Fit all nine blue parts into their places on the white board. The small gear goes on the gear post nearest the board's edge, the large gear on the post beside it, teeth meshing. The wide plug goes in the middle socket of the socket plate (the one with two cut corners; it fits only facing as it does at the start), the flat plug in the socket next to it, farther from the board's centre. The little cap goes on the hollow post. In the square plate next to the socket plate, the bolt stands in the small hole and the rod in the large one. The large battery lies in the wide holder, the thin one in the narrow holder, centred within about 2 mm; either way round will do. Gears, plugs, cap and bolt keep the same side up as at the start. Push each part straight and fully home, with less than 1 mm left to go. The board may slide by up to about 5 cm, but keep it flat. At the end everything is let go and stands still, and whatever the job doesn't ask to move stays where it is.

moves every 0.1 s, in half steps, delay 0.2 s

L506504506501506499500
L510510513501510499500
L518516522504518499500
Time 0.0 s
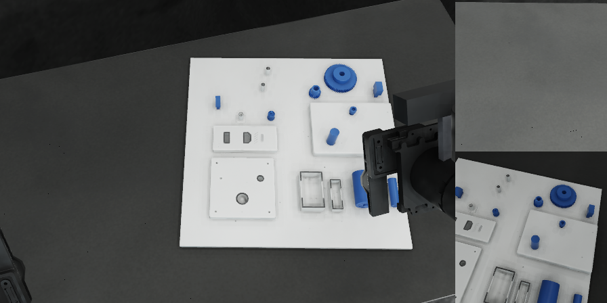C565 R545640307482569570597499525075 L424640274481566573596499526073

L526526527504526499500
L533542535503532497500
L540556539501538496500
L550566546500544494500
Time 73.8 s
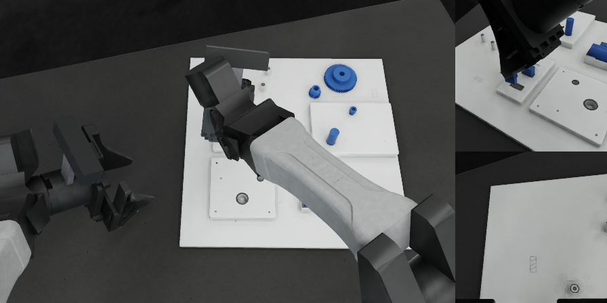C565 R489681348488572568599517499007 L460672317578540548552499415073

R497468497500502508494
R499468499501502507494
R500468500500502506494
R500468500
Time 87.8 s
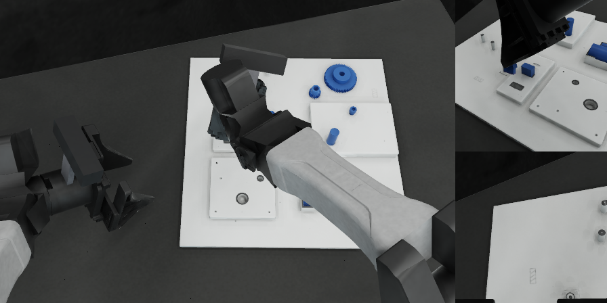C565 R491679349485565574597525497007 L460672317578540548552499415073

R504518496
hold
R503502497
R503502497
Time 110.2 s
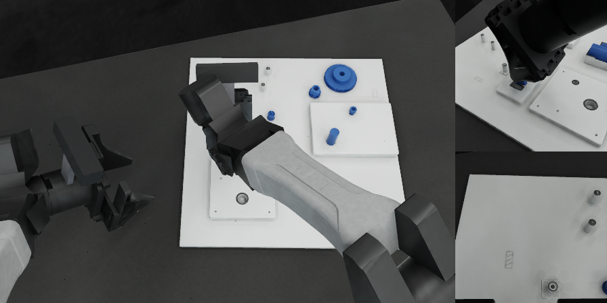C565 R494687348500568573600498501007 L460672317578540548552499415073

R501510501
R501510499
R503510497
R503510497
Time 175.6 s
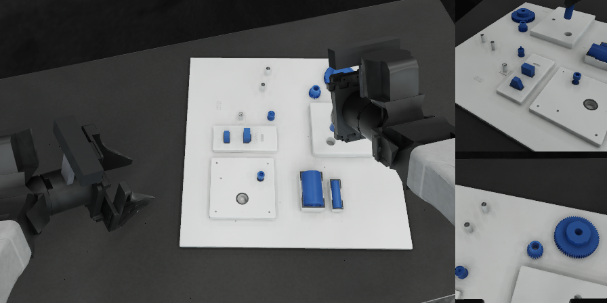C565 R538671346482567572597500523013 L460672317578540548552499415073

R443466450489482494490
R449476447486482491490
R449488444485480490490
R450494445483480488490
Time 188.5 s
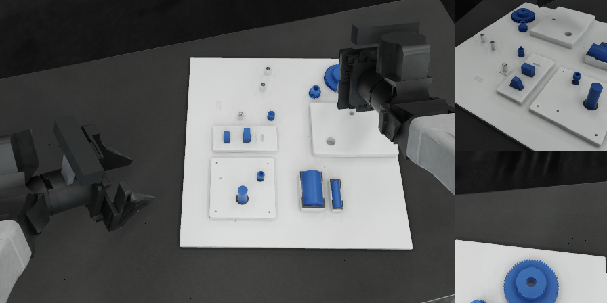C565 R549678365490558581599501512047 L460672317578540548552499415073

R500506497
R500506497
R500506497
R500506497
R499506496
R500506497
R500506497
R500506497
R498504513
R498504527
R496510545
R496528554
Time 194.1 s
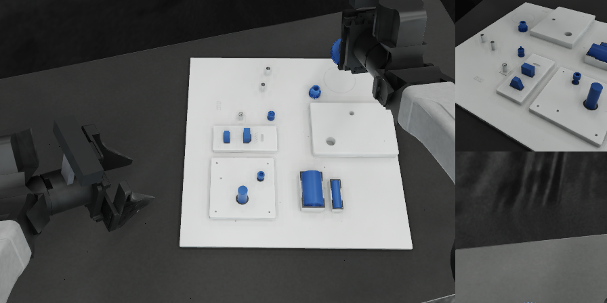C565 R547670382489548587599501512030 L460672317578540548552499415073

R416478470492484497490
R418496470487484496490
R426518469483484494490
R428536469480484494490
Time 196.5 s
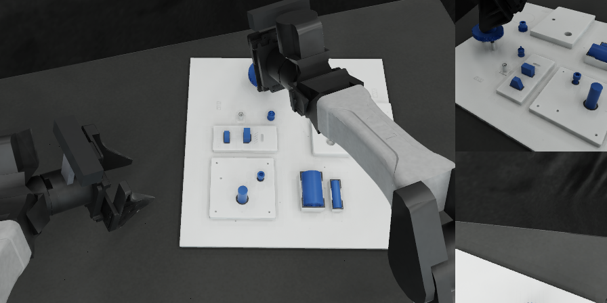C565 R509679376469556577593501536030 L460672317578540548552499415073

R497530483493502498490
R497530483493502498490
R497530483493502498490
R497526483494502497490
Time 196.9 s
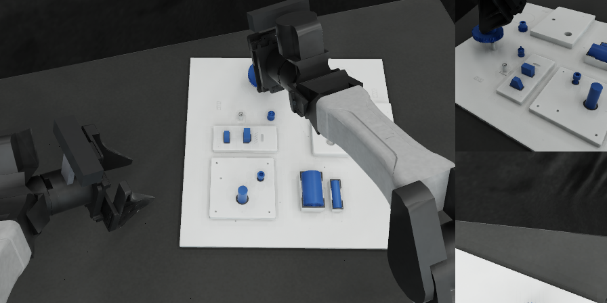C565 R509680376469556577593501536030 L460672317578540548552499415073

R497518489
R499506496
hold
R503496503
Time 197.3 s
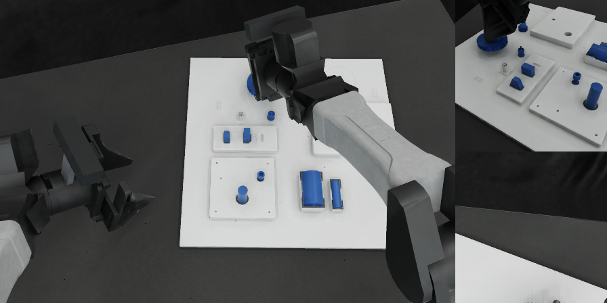C565 R509684374470558576593500537030 L460672317578540548552499415073

R503496503
R501496501
hold
hold
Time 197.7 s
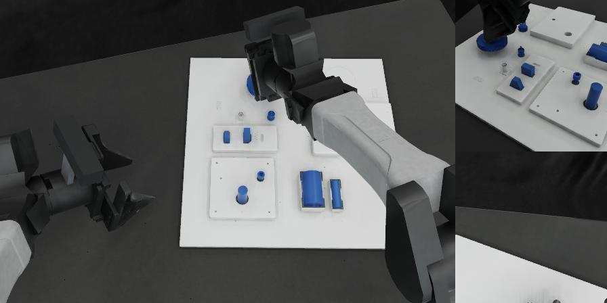C565 R509684374471558576593500536030 L460672317578540548552499415073

R501502499
R501506499501500499490
R501508499
R500508497
R501508499
R503512497
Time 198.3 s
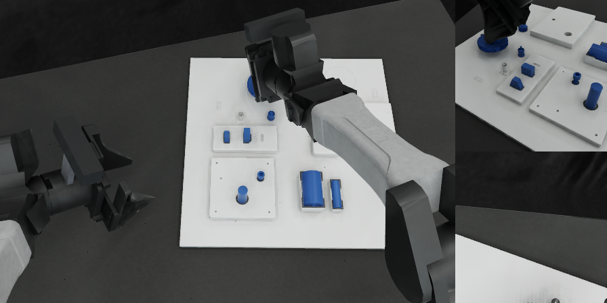C565 R509684374471558576594500535030 L460672317578540548552499415073

R501514499
R501516499
R500518500
R500520500
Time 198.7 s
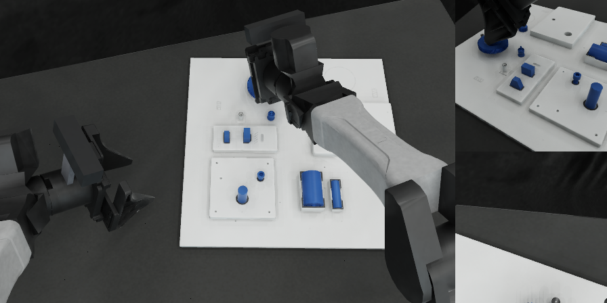C565 R509685374471557577594500535030 L460672317578540548552499415073

R500522500
R500520500
R500514500
R501510499
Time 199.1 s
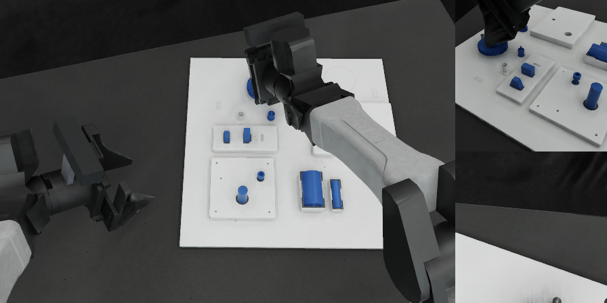C565 R509687374471557577594500535030 L460672317578540548552499415073

R501508499
R501508499
R501506499
R500506500
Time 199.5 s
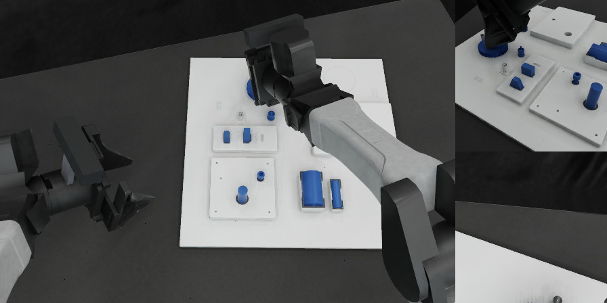C565 R509688374471557577594500535030 L460672317578540548552499415073

R501506499
R501504499
R501504499
R501504499
R501504499
R501504499
R501504499
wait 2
R500500500500500500519
R500496500500500500519
R500470503506500503519
R497442506510500504500
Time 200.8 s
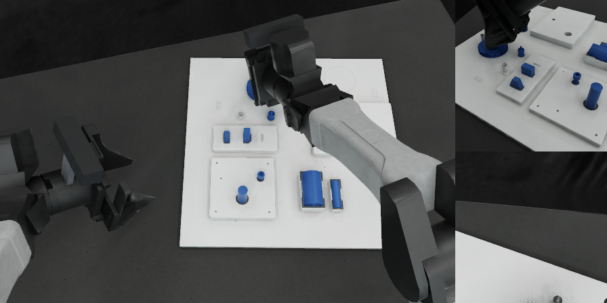C565 R509688374471557577594500535039 L460672317578540548552499415073

R498408507515500507500
R497374508520500509500
R497354508524500510500
R496358507522500509500
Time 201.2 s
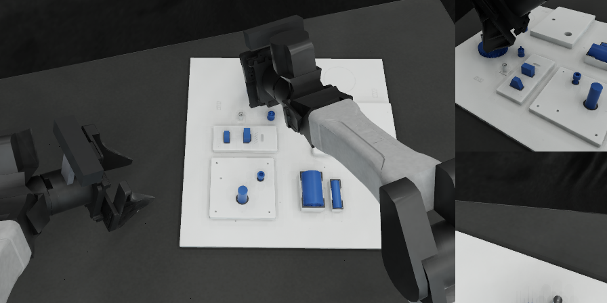C565 R509688374471557577594500535049 L460672317578540548552499415073

R497354506524500510500
R520376492518502507495
R541396477514504506495
R560420461510506504494
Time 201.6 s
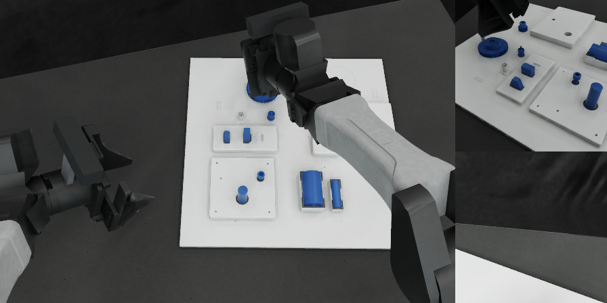C565 R509678375470552580594500535047 L460672317578540548552499415073

R573432463510510504500
R570436474510510504500
R567440477510510504500
R563442476511508506500
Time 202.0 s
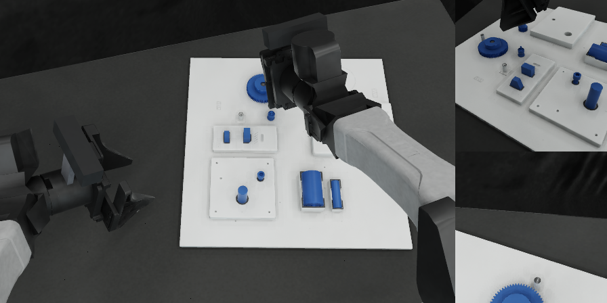C565 R517678367473555579595500532038 L460672317578540548552499415073

R558444471511508506500
R551442478511508506500
R538438488513506504500
R528436495514504506500
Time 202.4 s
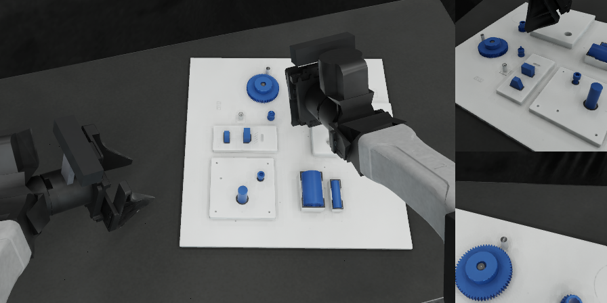C565 R528683360478559578596500527039 L460672317578540548552499415073

R524436496514504506500
R521436499513504504500
R517434503514502506500
R514434506514502506500
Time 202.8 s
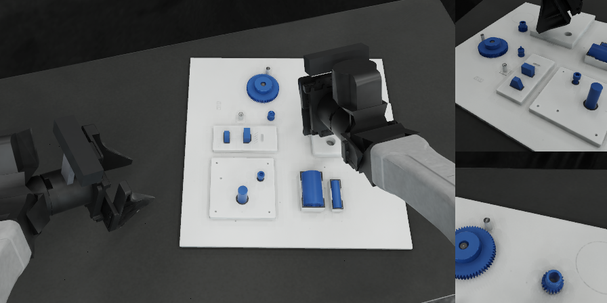C565 R532684356480560578597500525039 L460672317578540548552499415073

R515434507514502506500
R518436507514504506500
R518436507514504506500
R515436507514502506500
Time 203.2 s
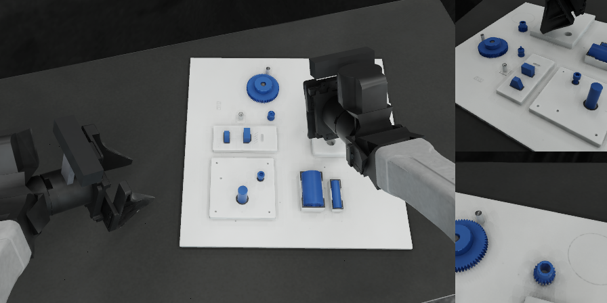C565 R534685355482561577597500523039 L460672317578540548552499415073

R510432510514502506500
R505430511515502505500
R503428511517500506500
R503428511517500506500
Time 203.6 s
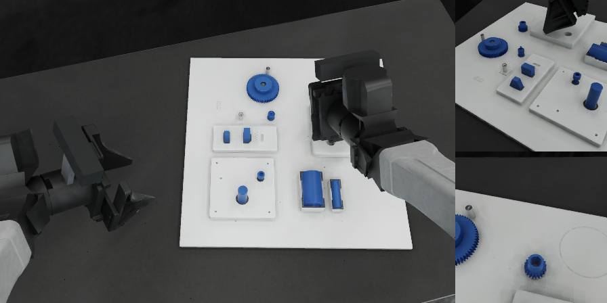C565 R536686355483561577598500522039 L460672317578540548552499415073

R503430511515500505500
R503428511514500506500
R503436511514500506500
R501454510510500504500
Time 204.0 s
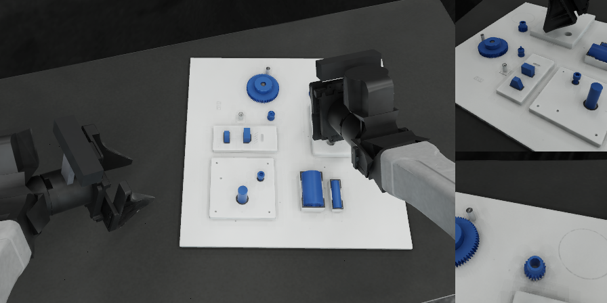C565 R537684355483560578598500522039 L460672317578540548552499415073

R499480504
R496500501
R494506500
R496504501
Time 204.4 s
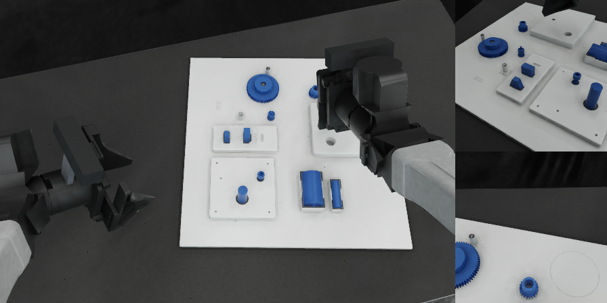C565 R538677356483554582598500521039 L460672317578540548552499415073

R496504501
R496504501
R497504500
R497504500
R497504500
R497504500
R499504501
R497506500
R499508499
R500510497
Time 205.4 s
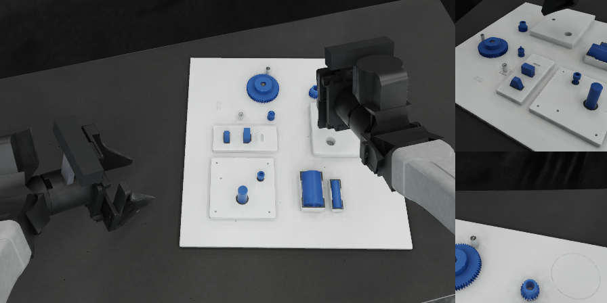C565 R537676357482554582598500521039 L460672317578540548552499415073

R500510497
R497508511
R495504527500500500500
R492510544
R491518548
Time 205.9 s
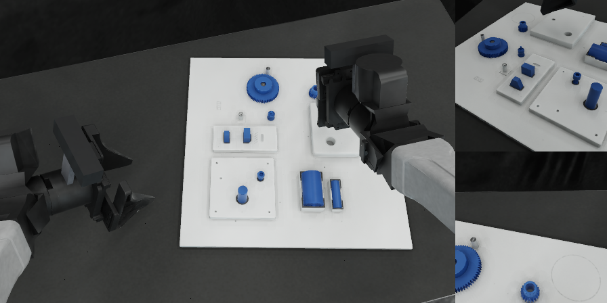C565 R537676358482554582598500521039 L460672317578540548552499415073

R491530548496500499500
R494536542493500498500
R497534531493500498500
R498534521
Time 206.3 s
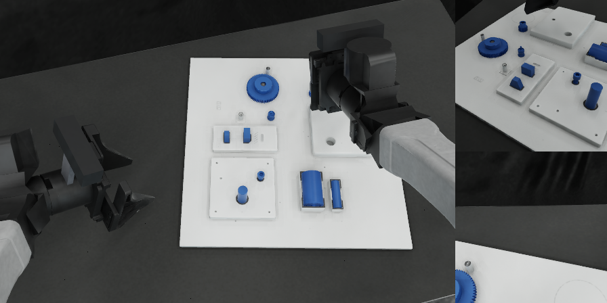C565 R535678367482553583598500521039 L460672317578540548552499415073

R501532513
R503528509
R503526506
R503522506
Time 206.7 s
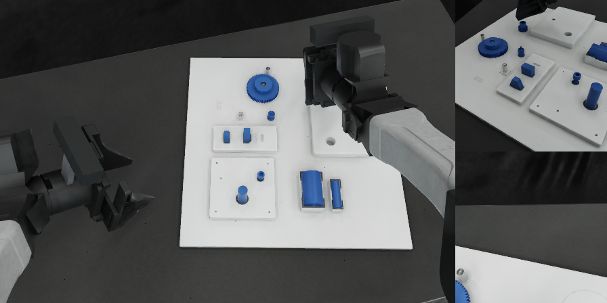C565 R534682371482555582598500522039 L460672317578540548552499415073

R503518509
R503516509
R501512510
R501510510
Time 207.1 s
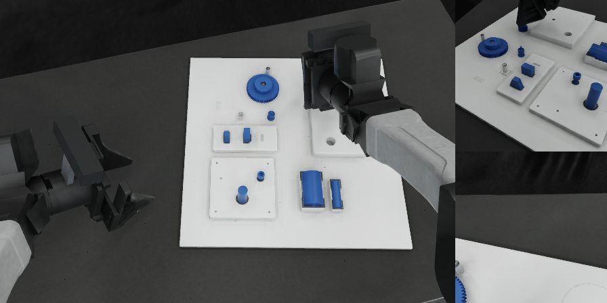C565 R534686371482557580598500522039 L460672317578540548552499415073

R501506510
R503502511507500502500
R501498513507500502500
R501498513507500502500
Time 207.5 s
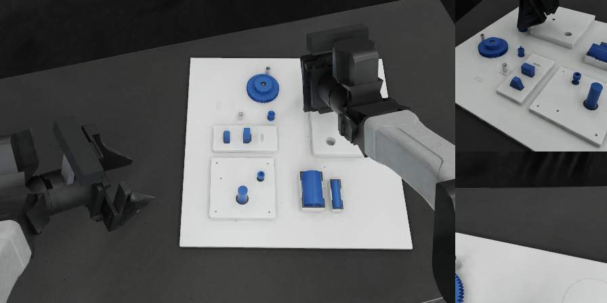C565 R534688370482558580598500522039 L460672317578540548552499415073

R503500511507500502500
R503500511507500502500
R503498509
R504500504
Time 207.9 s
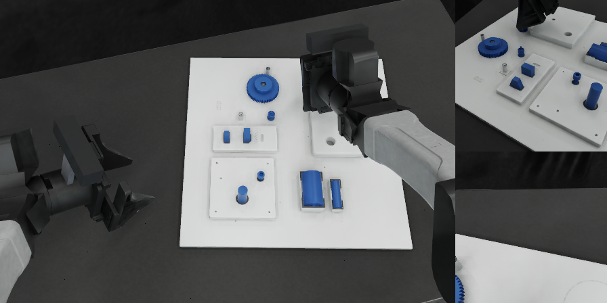C565 R534688371482557580598501522039 L460672317578540548552499415073

R504502501
R506506497
R504510496
R502510493
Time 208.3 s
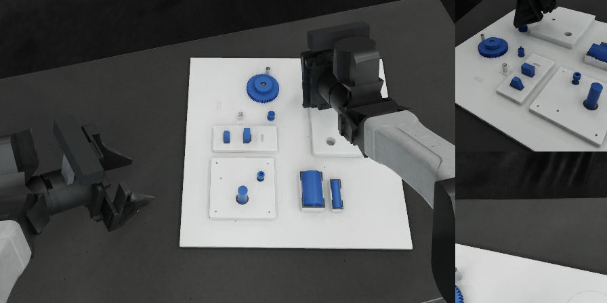C565 R534686373481554582598501522039 L460672317578540548552499415073

R502512493
R502510493
R499510493
R496508493
R494506494
R494504494
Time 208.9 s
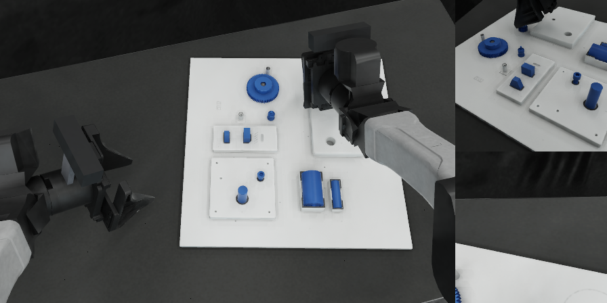C565 R534687372481554582598501522039 L460672317578540548552499415073

R494502497
R494502497
R494502497
R494502497
R494502497
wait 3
R499500499500500500477
R500500500500500500477
R500500500500500500489
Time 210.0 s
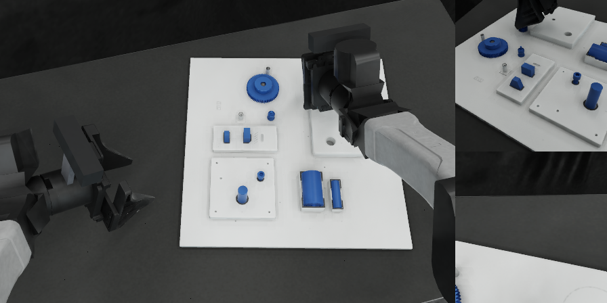C565 R534687372481555582598501522033 L460672317578540548552499415073

hold
R500500500500500500485
R500500500500500500485
R500500500500500500488
